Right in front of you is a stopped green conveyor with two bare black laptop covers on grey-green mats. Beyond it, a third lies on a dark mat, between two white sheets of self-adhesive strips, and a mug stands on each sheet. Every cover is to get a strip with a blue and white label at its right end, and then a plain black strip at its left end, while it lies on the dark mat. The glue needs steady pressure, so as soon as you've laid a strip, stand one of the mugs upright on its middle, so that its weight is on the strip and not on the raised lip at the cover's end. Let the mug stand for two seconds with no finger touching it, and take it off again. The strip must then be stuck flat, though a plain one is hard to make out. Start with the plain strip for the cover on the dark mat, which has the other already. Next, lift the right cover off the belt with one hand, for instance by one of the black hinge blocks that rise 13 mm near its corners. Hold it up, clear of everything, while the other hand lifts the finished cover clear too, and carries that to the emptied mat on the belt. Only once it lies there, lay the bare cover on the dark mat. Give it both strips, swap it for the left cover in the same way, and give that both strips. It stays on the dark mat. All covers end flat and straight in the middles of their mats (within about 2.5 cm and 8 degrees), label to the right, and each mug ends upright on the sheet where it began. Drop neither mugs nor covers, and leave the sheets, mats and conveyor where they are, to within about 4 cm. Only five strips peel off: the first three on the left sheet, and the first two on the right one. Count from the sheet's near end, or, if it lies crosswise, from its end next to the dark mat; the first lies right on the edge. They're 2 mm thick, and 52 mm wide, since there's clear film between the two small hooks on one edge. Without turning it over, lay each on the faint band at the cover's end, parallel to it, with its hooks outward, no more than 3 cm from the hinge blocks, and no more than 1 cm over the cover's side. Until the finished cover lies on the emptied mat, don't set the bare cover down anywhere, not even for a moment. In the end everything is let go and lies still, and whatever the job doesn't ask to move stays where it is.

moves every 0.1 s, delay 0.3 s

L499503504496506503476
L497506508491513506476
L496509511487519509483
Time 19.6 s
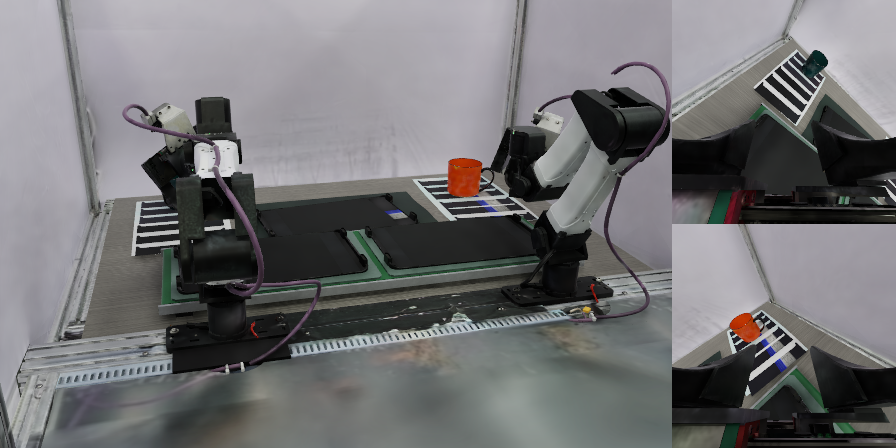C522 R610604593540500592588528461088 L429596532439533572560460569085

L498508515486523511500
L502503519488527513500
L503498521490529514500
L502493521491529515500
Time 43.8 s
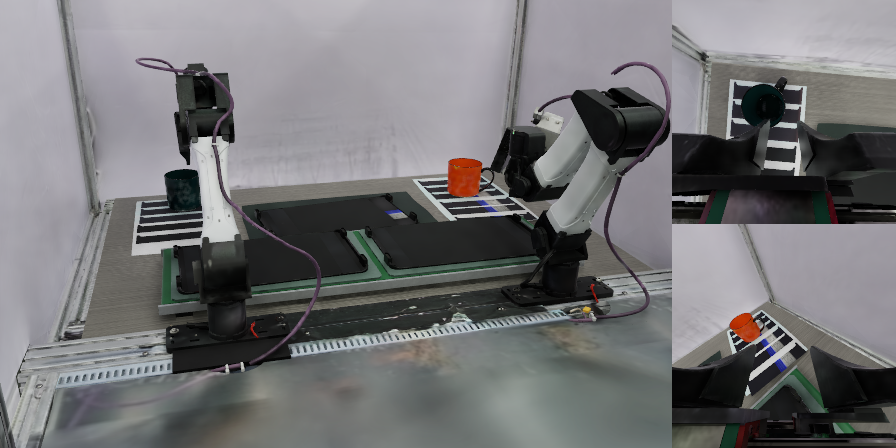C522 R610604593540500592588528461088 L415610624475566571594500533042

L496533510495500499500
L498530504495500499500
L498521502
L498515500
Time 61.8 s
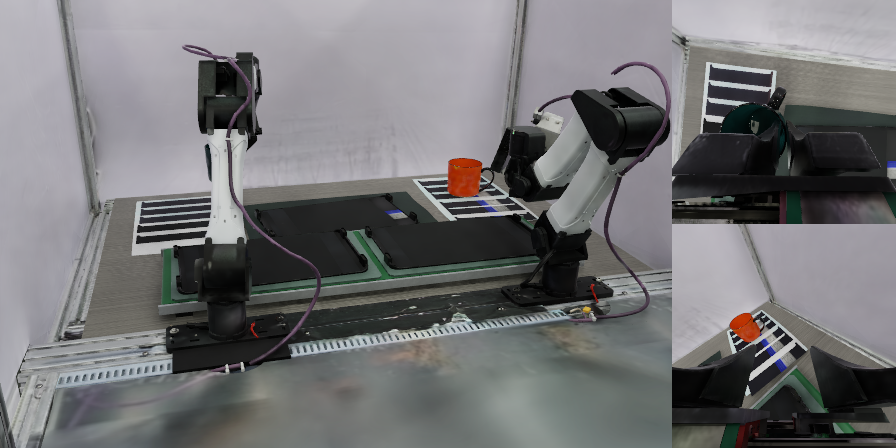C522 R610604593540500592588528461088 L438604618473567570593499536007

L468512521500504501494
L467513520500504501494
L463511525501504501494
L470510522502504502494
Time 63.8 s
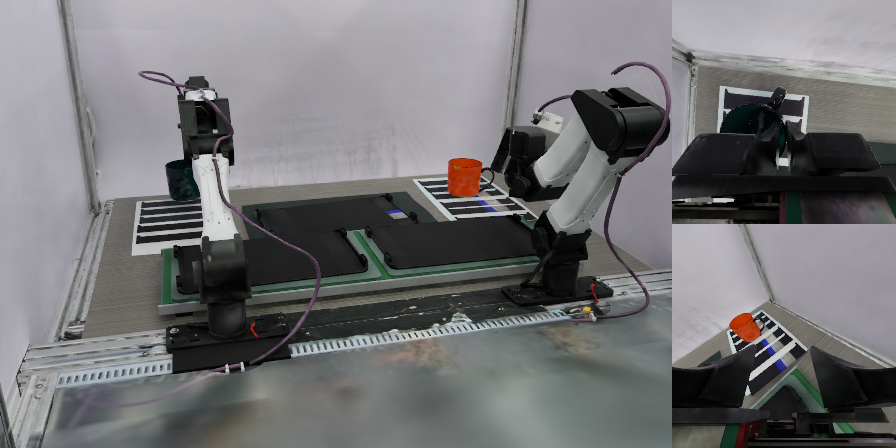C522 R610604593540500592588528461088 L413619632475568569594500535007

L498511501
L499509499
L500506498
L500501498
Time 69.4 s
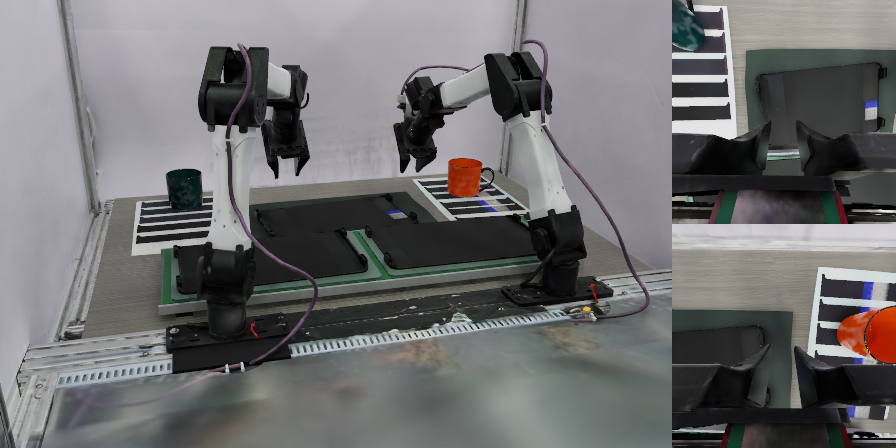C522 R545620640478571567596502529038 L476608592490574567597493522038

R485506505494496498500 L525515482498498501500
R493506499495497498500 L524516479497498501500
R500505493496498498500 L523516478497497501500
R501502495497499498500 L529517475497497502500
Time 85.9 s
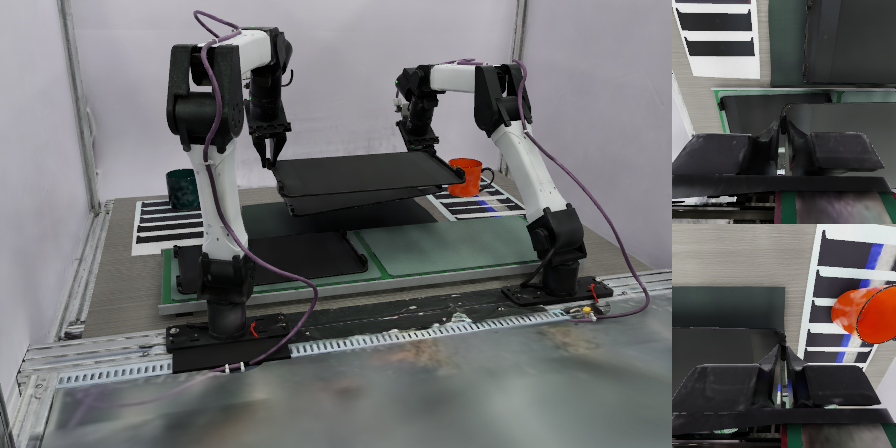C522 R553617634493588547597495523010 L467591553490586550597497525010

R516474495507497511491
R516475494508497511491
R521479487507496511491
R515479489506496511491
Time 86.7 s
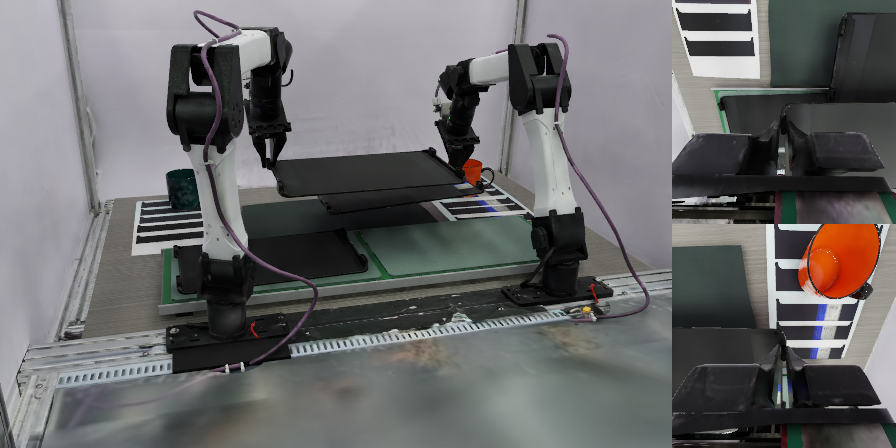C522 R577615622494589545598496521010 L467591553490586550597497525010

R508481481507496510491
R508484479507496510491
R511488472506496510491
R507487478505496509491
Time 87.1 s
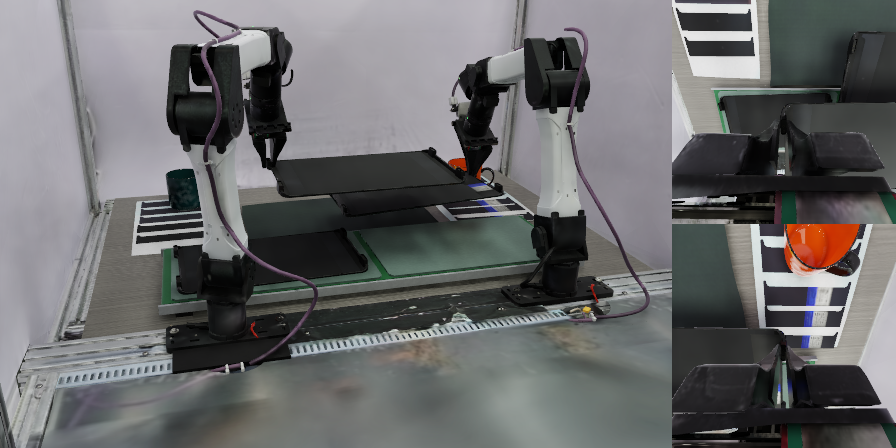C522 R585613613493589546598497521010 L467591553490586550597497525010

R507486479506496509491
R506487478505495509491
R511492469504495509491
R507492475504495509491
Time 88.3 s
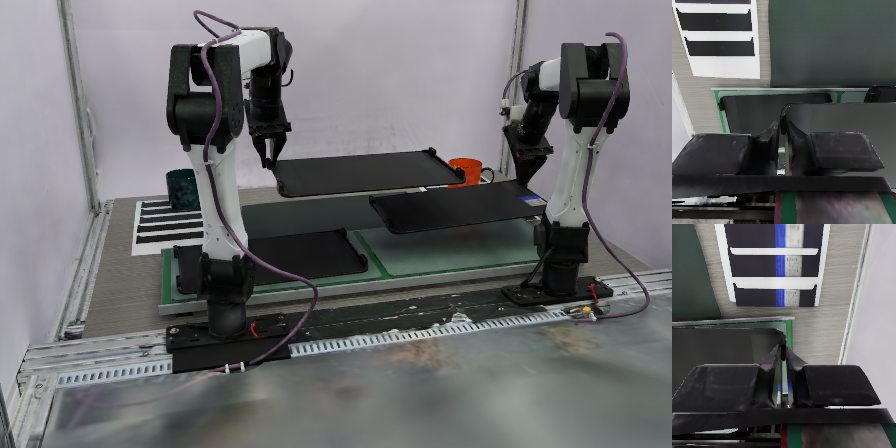C522 R606612588492587549598497520010 L467591553490586550597497525010

R490514506506496508491
R487509512508496508491
R487512511507496509491
R487512508505497509491
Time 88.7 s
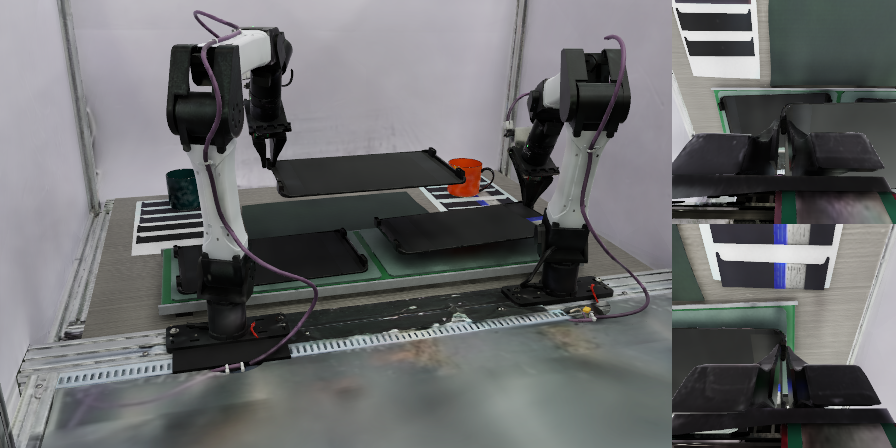C522 R608623582492589544598498521010 L467591553490586550597497525010

R487510508505497509491
R487506508504497508491
R487503507503497508491
R487502506503497508491
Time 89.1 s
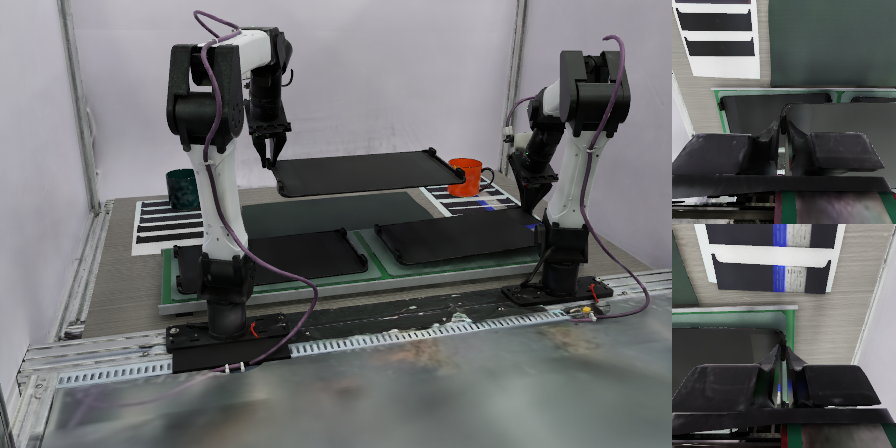C522 R608626583491588547597498522010 L467591553490586550597497525010

R487502505502497508491
R487502505502497508491
R487502504502497508491
R488505503501498508491
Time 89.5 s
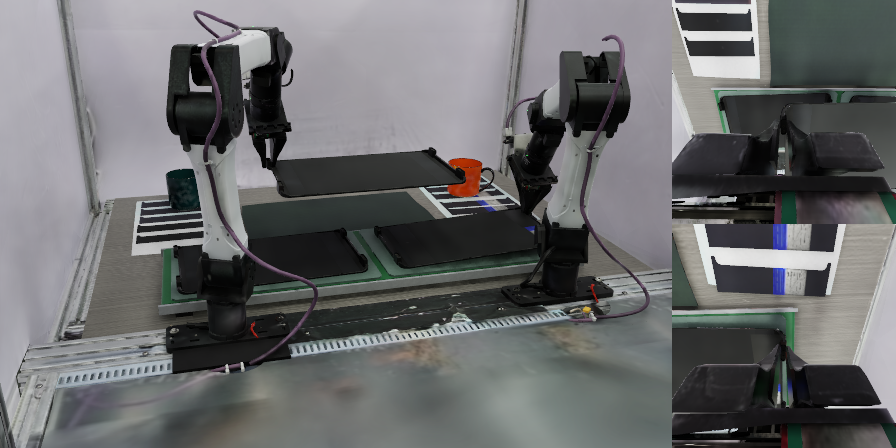C522 R608627584491587548597498522010 L467591553490586550597497525010

R489507501501498507491
R492507501500499505491
R494507501501500504491
R495507501501500504491
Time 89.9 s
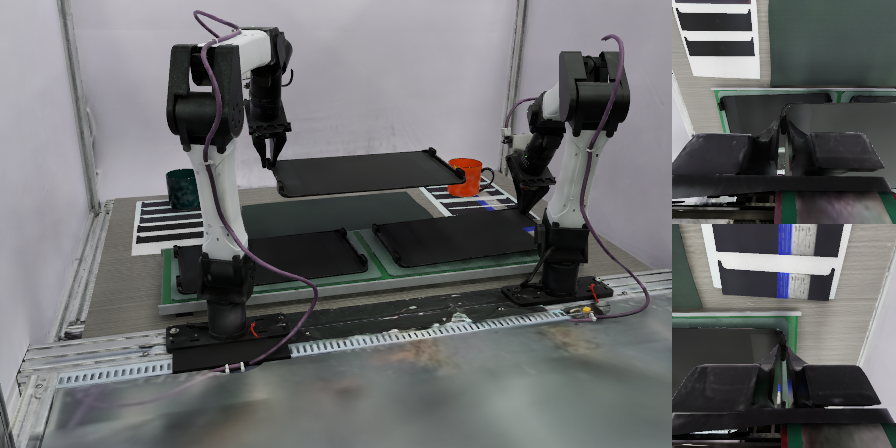C522 R606628584487586549597501525010 L467591553490586550597497525010

R496507501501500503491
R497505501
R497502502
R498501501
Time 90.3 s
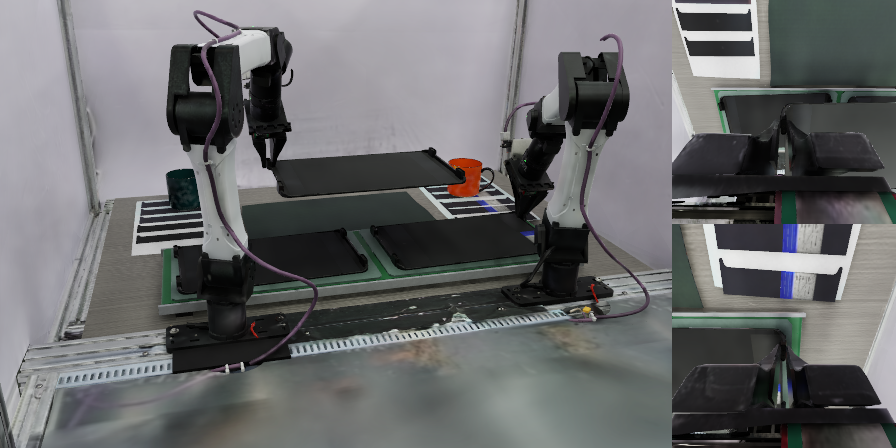C522 R605630584485586549597503525010 L467591553490586550597497525010

R498500501
R498500501
hold
hold
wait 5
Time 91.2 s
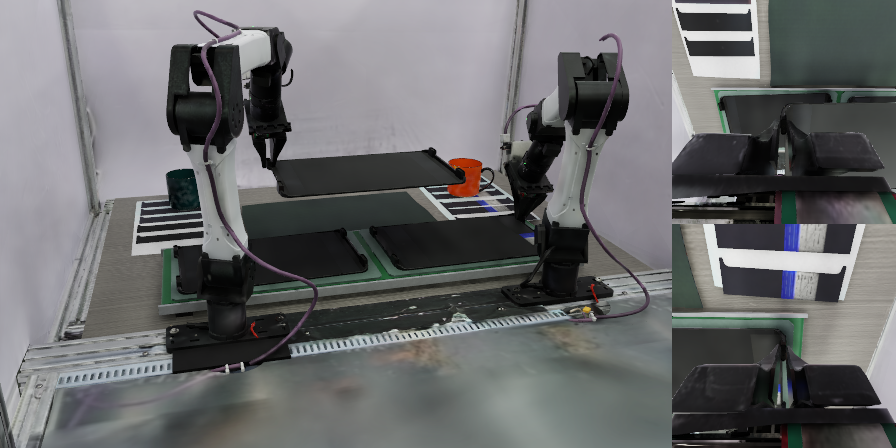C522 R605631584485586549597503525010 L467591553490586550597497525010

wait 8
R500500500500499501516
R500500500500499501516
R500500500500499500514
R504500499
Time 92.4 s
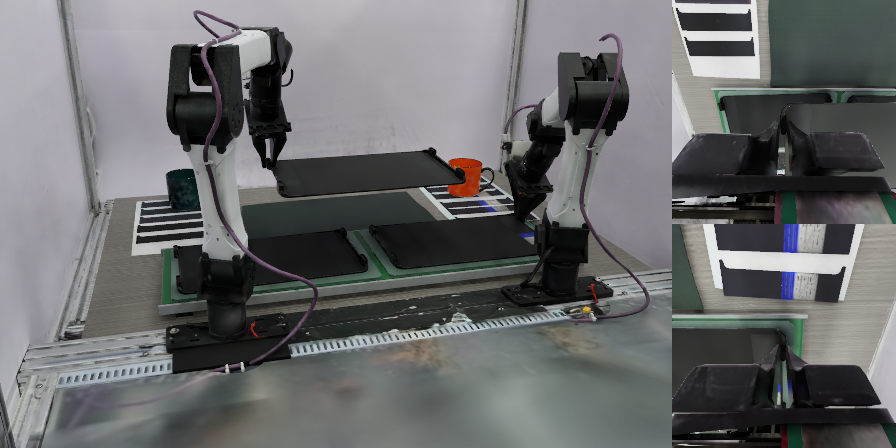C522 R604631585483585550597505524017 L467591553490586550597497525010

R506501499499500496500
R506501499499500496500
R506501499499500496500
R506488500499500496500 L498504512
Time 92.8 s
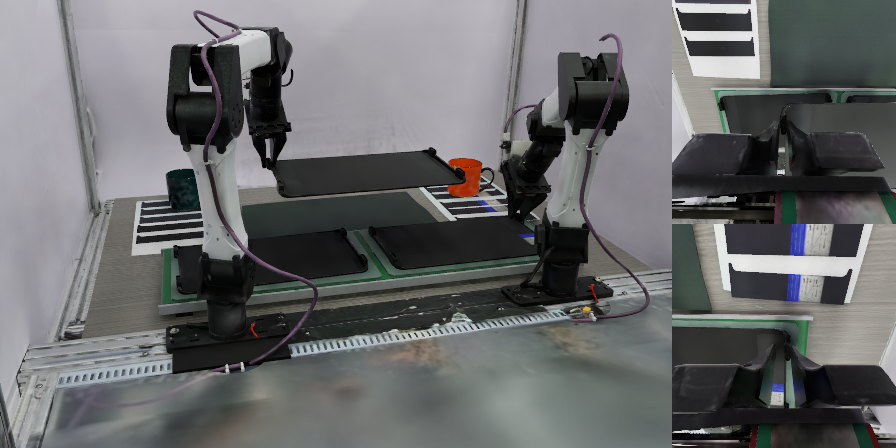C522 R603631585481584550597507525024 L467591553490586550597497525010

R505475500 L495507525
R504460501 L493510538
R502449503 L492512547
R501452499 L495509545503502499491
R501465494499494497500 L497507545504503499491
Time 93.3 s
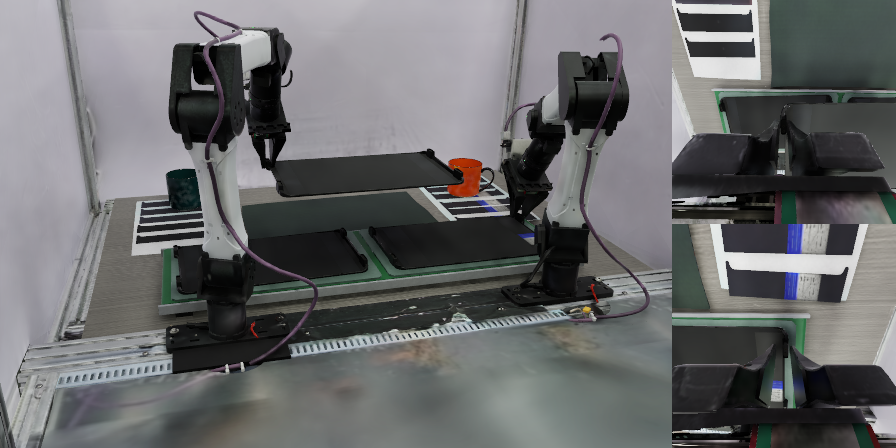C522 R604625586483585550597505524024 L464594559488587548596499527010

R500479491497490496500 L498506546504504498491
R499486490496485494500 L497507549503504498491
R499489493497488495500 L499506537503503498491
R498491499498486495536 L498508535502503498491
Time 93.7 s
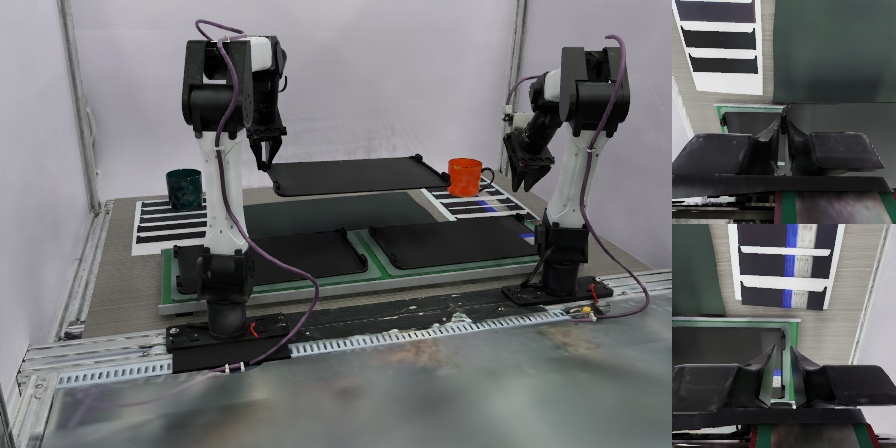C522 R605615587483585551596503527024 L462597570486587548596499528010

R496495502497485495536 L498507535502503498491
R495496505497483495525 L497506544502503498491
R495495504498486496500 L497507534501503498491
R495496504498485496500 L497510533500503498491
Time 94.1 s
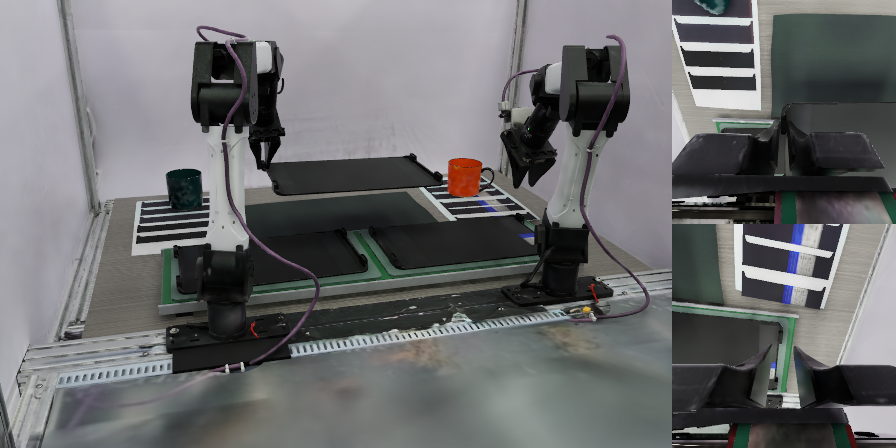C522 R605613587482587547592498539059 L460600583487586549596499527010

R494497505498484496500 L498510533500503498491
R494498507498482495500 L497509541501503498491
R494499505499486497500 L498509529500503498491
R494499504499485496500 L497515525498503498491
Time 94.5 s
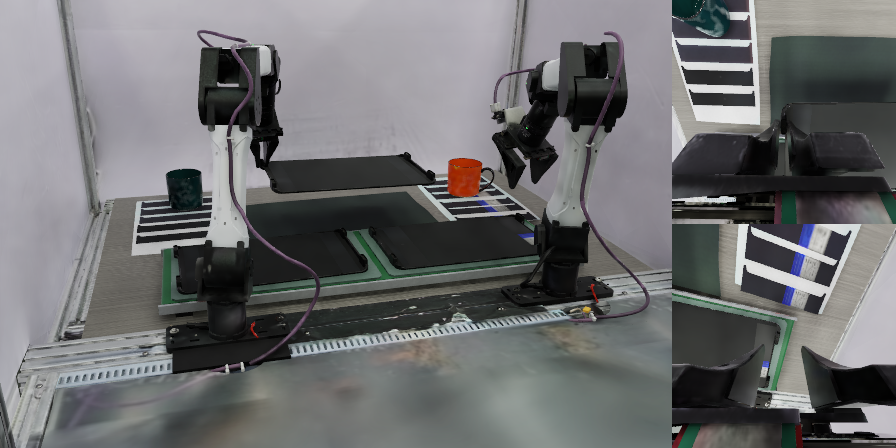C522 R605613589482588543587494549060 L458602593487586550596499527010

R494499505499484496500 L497516525497503498491
R493499508498482495500 L497515535498503498491
R493501509498481495500 L497528532498502498491
R494501508498480494500 L497540521496502498491
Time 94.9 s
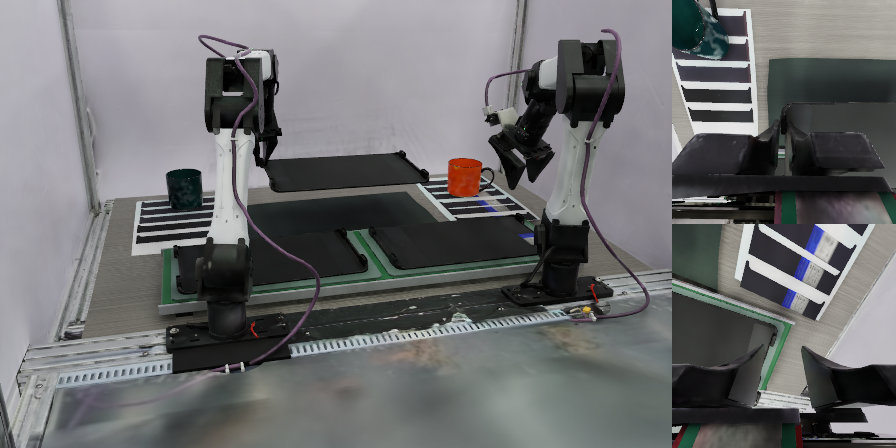C522 R605613591481589540580491560060 L456605604487585551596498527010

R495501507498480494500 L498546512495503498491
R495501507498480494500 L500546509498503498491
R495502507498479493500 L501549508500503498491
R495502506498481494500 L502547504500503498491
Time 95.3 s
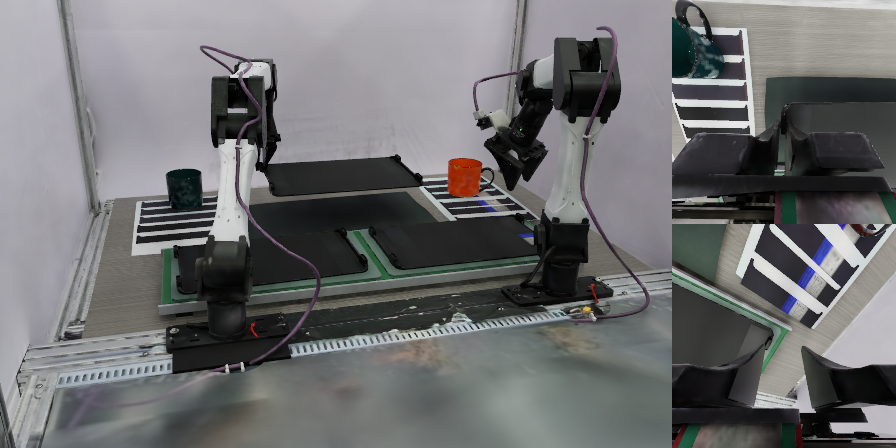C522 R603615594479591536568487572060 L454614614487586550596499528010

R496503507497478492500 L503538505502503498491
R497503509497477491500 L503530509505502497491
R497504510497474490500 L503519509505502497491
R497506509497473489500 L503511506504502497491
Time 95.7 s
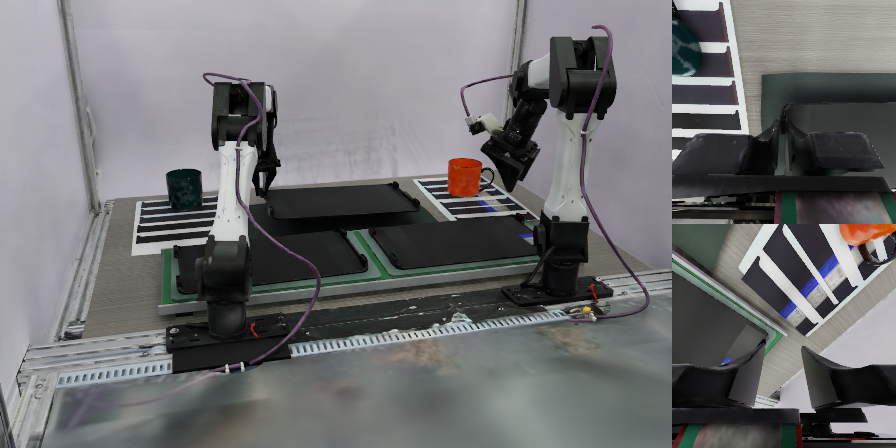C522 R602616597478593531553485583060 L454630613487588546596500527010

R498506508497472489500 L502502505503502497491
R498506508497472489500 L503502503502502498491
R498506509497472489500 L502504499501502498491
R499507508496472489500 L503504498500502498491
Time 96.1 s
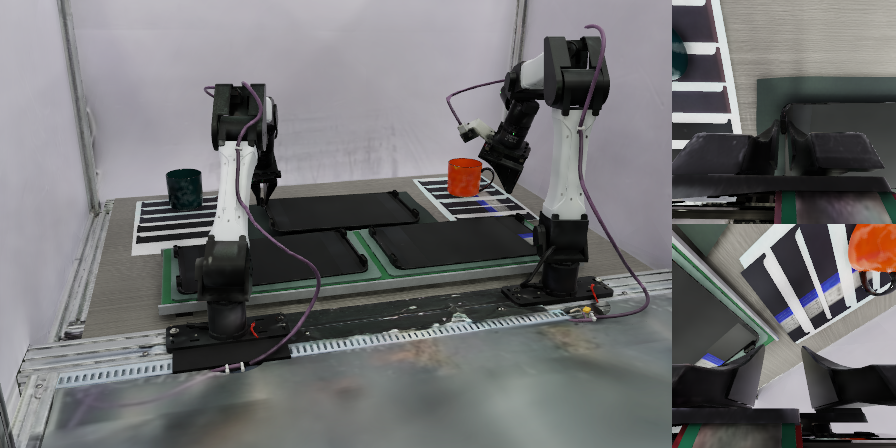C522 R601619602480595525531482593060 L454634616487586550596499527010

R499508508496472489500 L502507498
R500508507496472488500 L501505499
R500511509496476490500 L501507500
R499514512496480492500 L501509500
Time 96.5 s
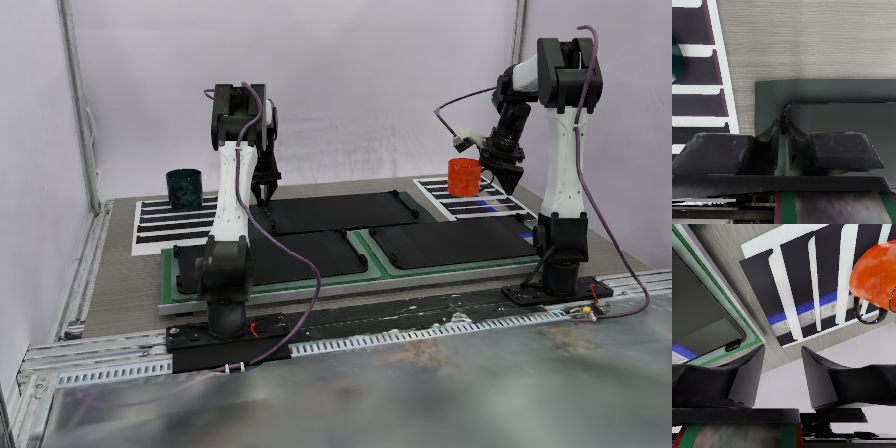C522 R601622606484597520505480598060 L454636615488586549596498526010

R500514508496487495500 L501506500
R500513502495492496500 L500503500
R499509498496495498500
R499508497496497498500
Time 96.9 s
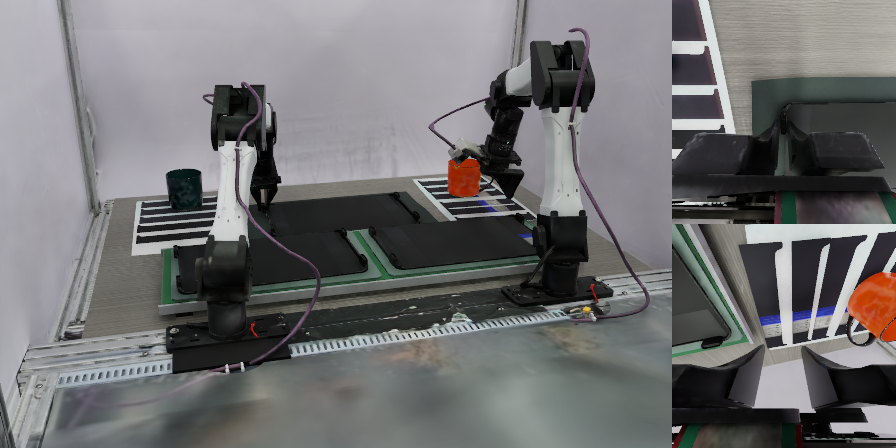C522 R601627610488598514483484597060 L455638615490586550597496526010

R499511497495498499500
R499515495493498499500
R498516495493498499500
R498514495493498499500
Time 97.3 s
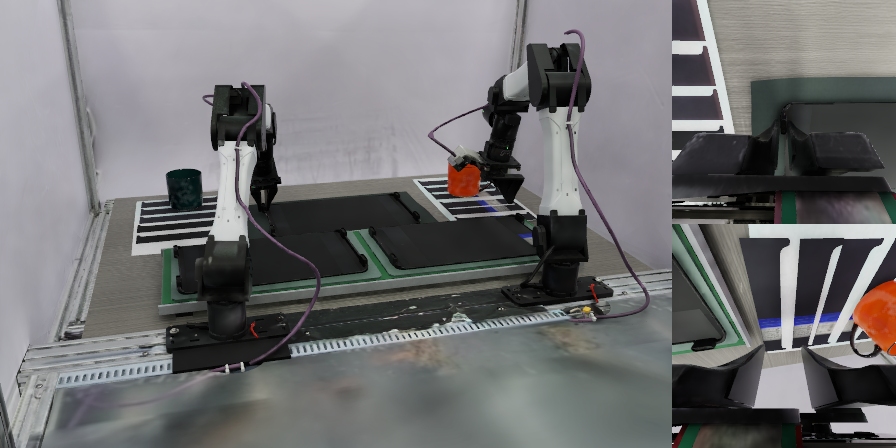C522 R601630610489599511481487597060 L455639616490586550597496526010

R498510496495499499500
R498508497496499500500
R498507497496499500500
R498508497496499500500
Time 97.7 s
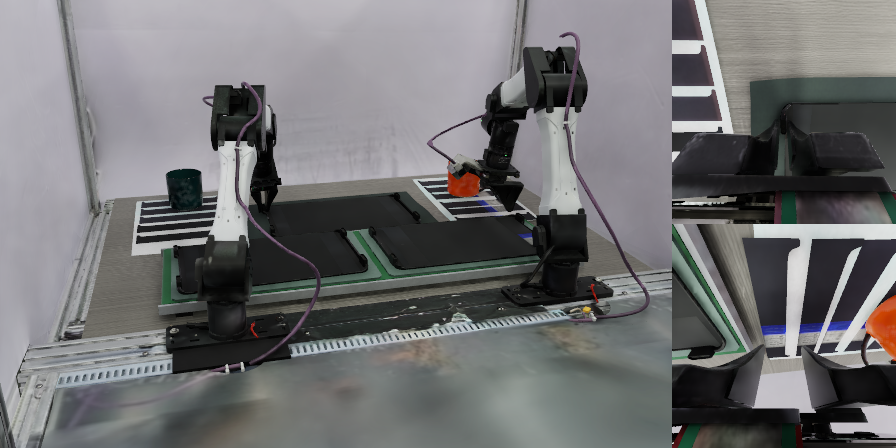C522 R601635609489599506481492598060 L455639616490586550597496525010

R498509496495498500500
R498507496496498500500
R498504497496499500500
R498501497
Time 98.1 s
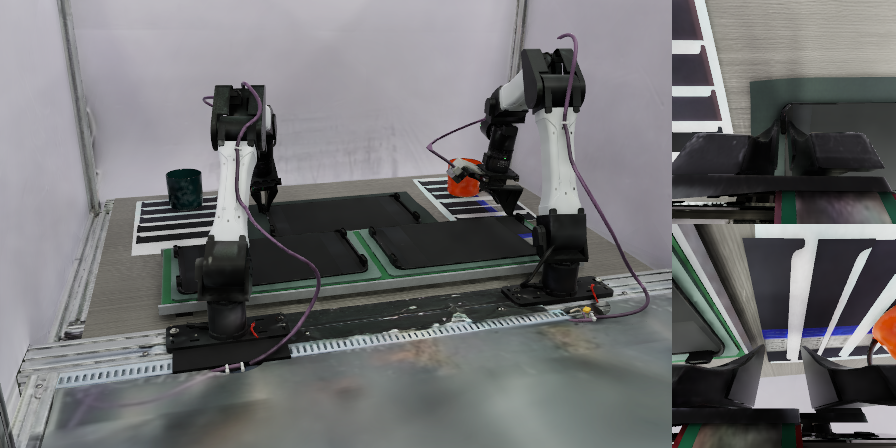C522 R601637609489599504481494598060 L455639616490586550597496525010

R498500497
R498499497
R498499497
R498499497
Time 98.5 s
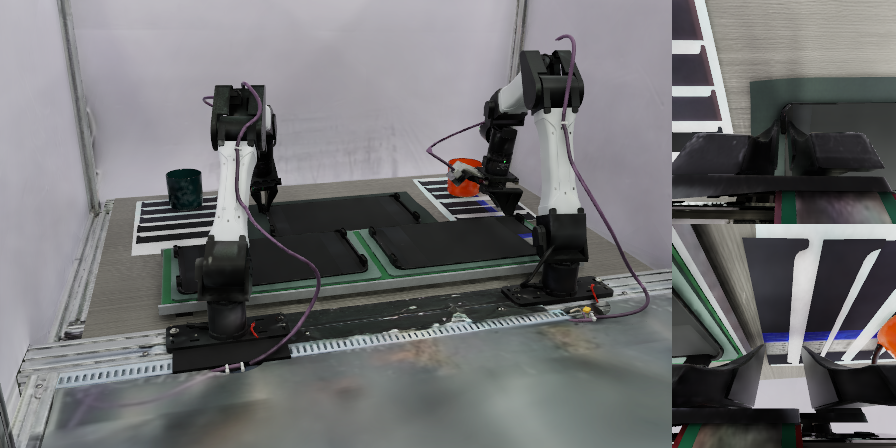C522 R601638609490599503481495598060 L455639616490586550597496525010

R498500495
R499500494
R499500495
R500500497
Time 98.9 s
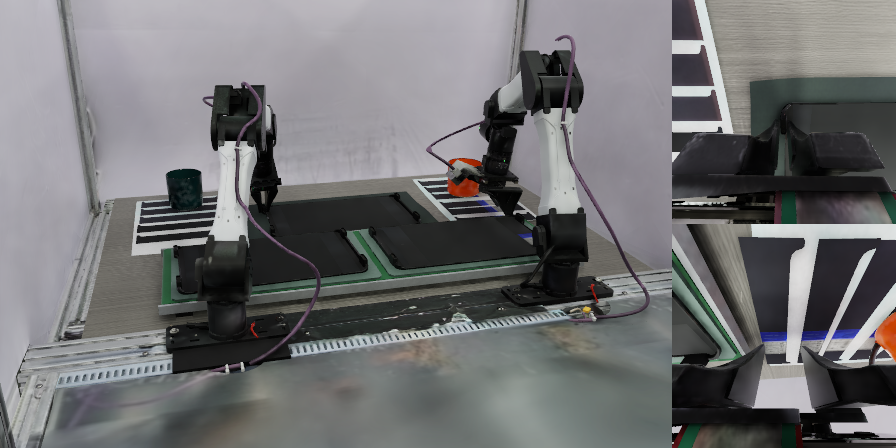C522 R601638609490599502481496598060 L455639616490586550597496525010

hold
hold
hold
hold
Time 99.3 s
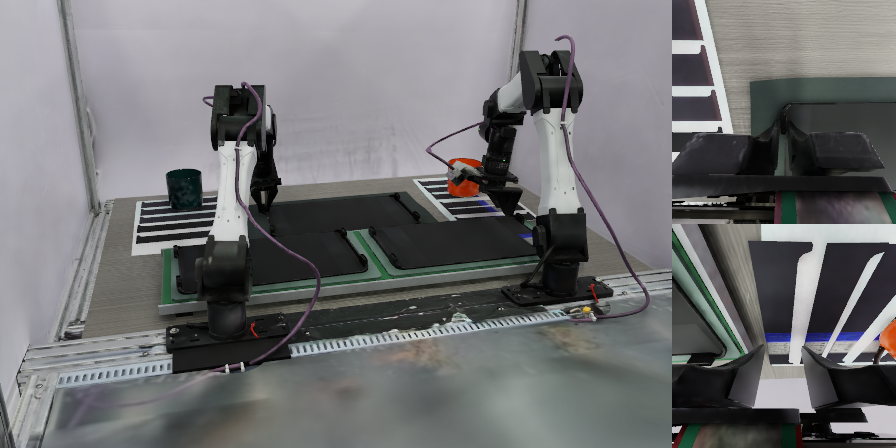C522 R601638608490599500480498598060 L455639616490586550597496525010

R499503500
R499506499499500500500
R499508499
R500511498497501500500
R500512498497501500500
R500511498497501500500
R499507500
R499503500
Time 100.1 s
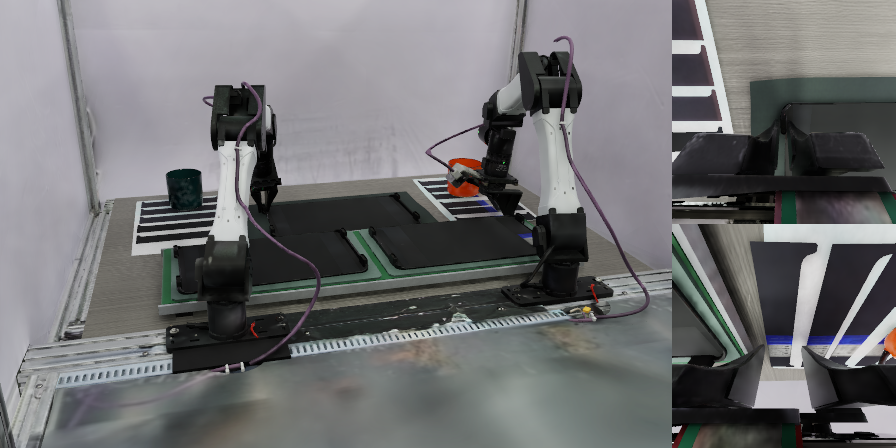C522 R601641607490599498480500598060 L455639616490586550597496526010

R499503500
R499504500
R500504500
R500503500
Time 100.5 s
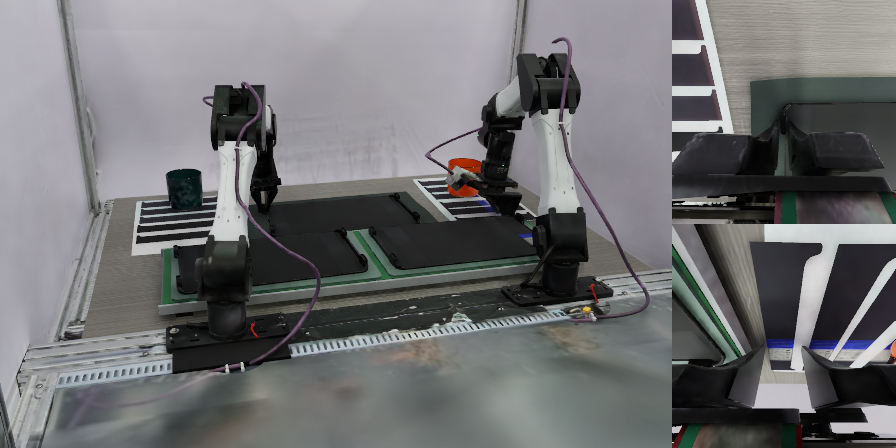C522 R601641607490599497480501598060 L455639615490586550597496526010

R500503500
R500503500
R500503500500501500481 L500499500500500500516
R500503500500501500481 L501499500500500500516
R500503498499501500487 L501499500500500500515
R500503497499501500491
R500503497499501500491 L500502500
R500503497499501500491 L500503500
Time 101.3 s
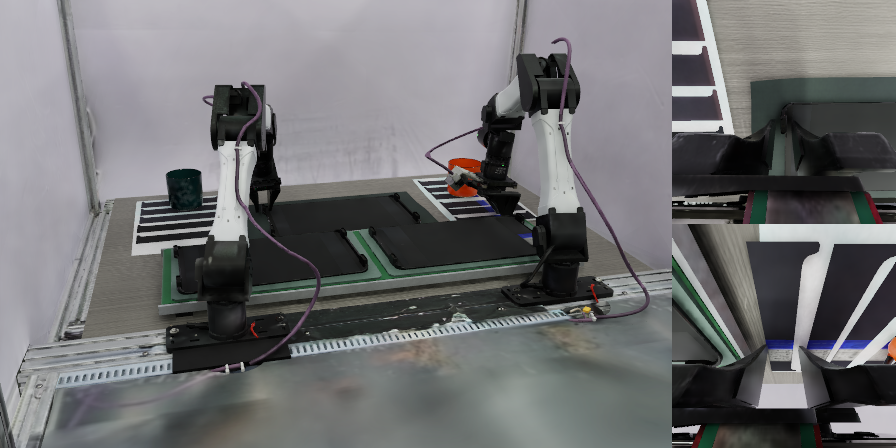C522 R601641608490599498480500598051 L455638616490586551597496525024

R500503497 L500502500
R501487498 L500489501
R502472499 L500475502
R504451500 L500456505
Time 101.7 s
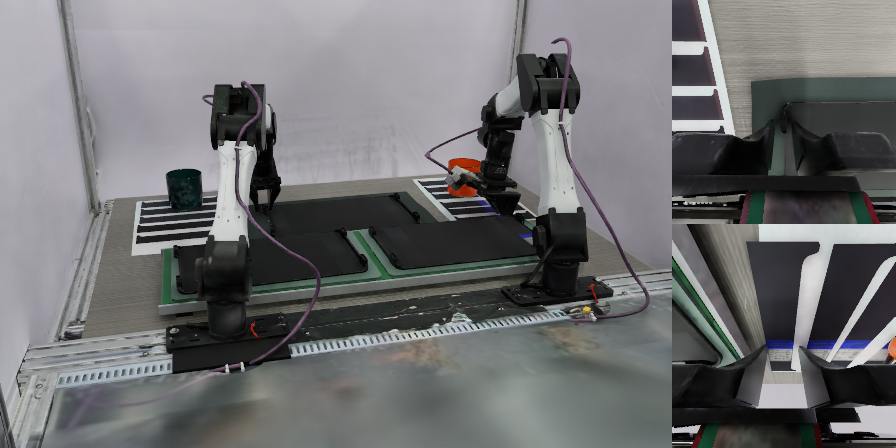C522 R601641608490599498481500598051 L455638615490586550597496525024

R504432502 L500441508501501500500
R497431501501508501490 L495450499498509502540
R491437495500516501490 L490472487492516505540
R478454489499523501490 L484507471485522507528
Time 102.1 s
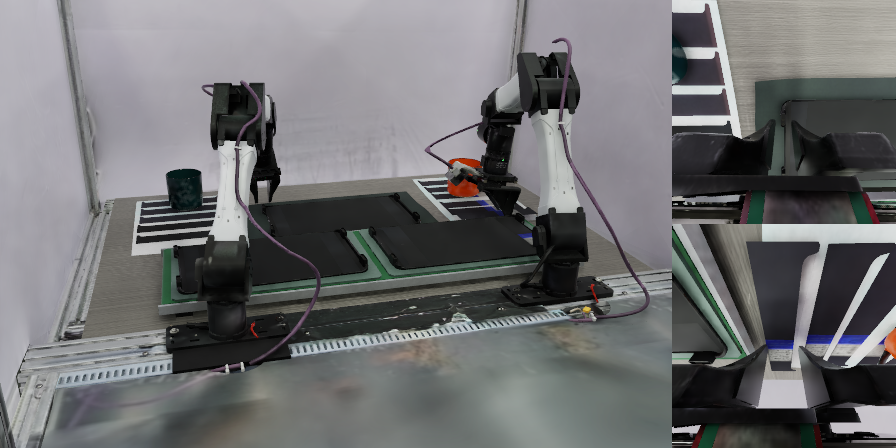C522 R600632610490599497481501598051 L454621619490583555597495525030

R466466488500526501490 L478520464482525508500
R457477489501527502490 L475521465485527508500
R455483491502529502490 L475512466488529508500
R458485496503531502490 L477501469493530507500
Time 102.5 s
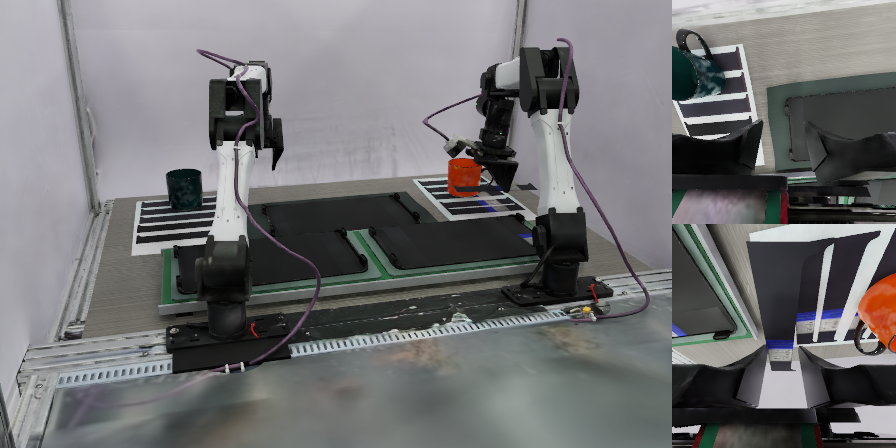C522 R596622610490599498498502600051 L451615614492586551599503510064

R458486500505532502490 L478494473495531507500
R458488504506532502490 L479496474495531506500
R458490505506532502490 L478501475495530506500
R457491507507532502490 L478507472493530506500
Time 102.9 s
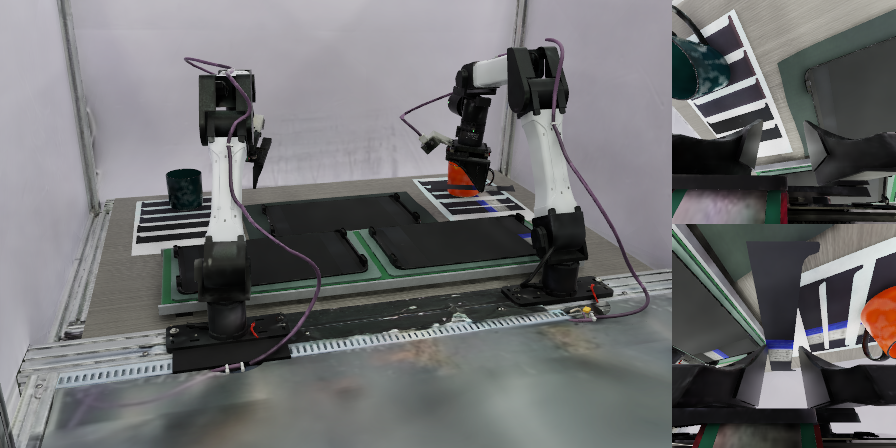C522 R582621605490599498522504597051 L442618603497591541598510485064

R457490509507532501490 L479509470492530506500
R458490510508532501490 L479506471492531506500
R459489510508532501490 L479505472492531506500
R459490509508532501490 L479504471492531506500
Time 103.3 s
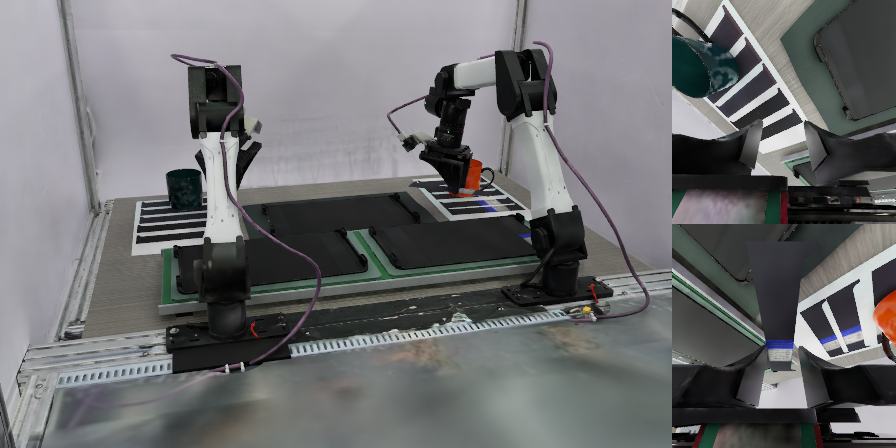C522 R568623603489599500548505588051 L433618595500593536590515460064

R459489509508532501490 L479506470492530505500
R458489510508532500490 L479507468491530505500
R459489509508532500490 L480506469491530505500
R459489508508532500490 L479508470491530505500
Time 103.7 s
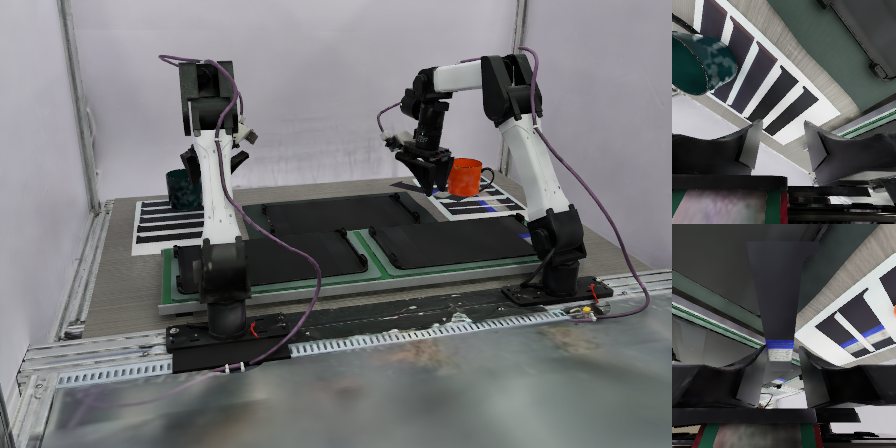C522 R553624603491599504572504569051 L424618586501596528573518434064

R462489505506532500490 L479509471491530505500
R464488504506531500490 L477515477491530505500
R466488504506530499490 L475520482490530506500
R480488504505523499490 L479526496491526505500
